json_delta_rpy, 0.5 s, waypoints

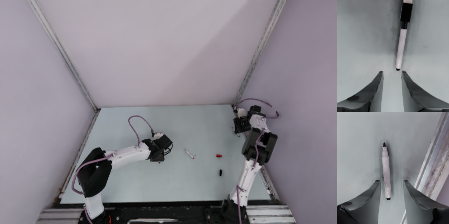R 485 -521 23, 46 12 -88, 24 -97 -1, 34. L 289 35 48, 46 5 -88, 1 -100 -5, 25. Camera -86 -54 864, 68 2 -74, -1 -100 -3

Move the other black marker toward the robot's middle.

{"right": {"position": {"x": 4.1, "y": 6.6, "z": -8.1}, "rotation": {"roll": 0.1, "pitch": -0.6, "yaw": 2.1}}, "left": {"position": {"x": -35.7, "y": 49.4, "z": 52.4}, "rotation": {"roll": -1.7, "pitch": -19.0, "yaw": 0.1}, "grip": 0.38}}
